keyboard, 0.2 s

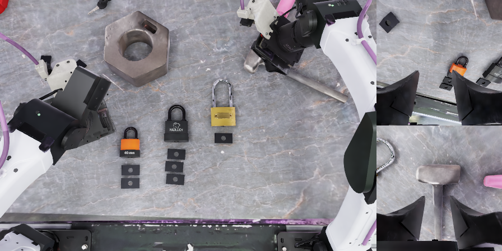R 195 802 282, -40 91 11, 44 8 89, 48. L -206 752 109, -16 94 29, 93 5 36, 59. Camera 851, 0 99 15, 100 0 0

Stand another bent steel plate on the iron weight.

L> a15 w25 q4
